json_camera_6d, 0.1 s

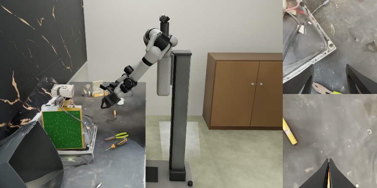R -235 24 2094, -48 88 -3, -86 -46 21, 2. L -223 72 1663, -62 53 57, 50 -30 82, 49. Base. Camera 842, 0 -94 -34
{"right": {"position": [-0.235, 0.024, 2.094], "rotation": [-0.169, -0.124, -0.978, -0.861, -0.465, 0.208], "gripper": 0.002}, "left": {"position": [-0.223, 0.072, 1.663], "rotation": [-0.603, -0.793, 0.082, 0.499, -0.295, 0.815], "gripper": 0.049}, "base": [0.000, 0.000, 0.000]}

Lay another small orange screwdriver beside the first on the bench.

{"right": {"position": [-0.230, 0.041, 2.077], "rotation": [-0.148, -0.016, -0.989, -0.885, -0.444, 0.140], "gripper": 0.000}, "left": {"position": [-0.223, 0.072, 1.663], "rotation": [-0.603, -0.794, 0.082, 0.499, -0.295, 0.815], "gripper": 0.050}, "base": [0.000, 0.000, 0.001]}
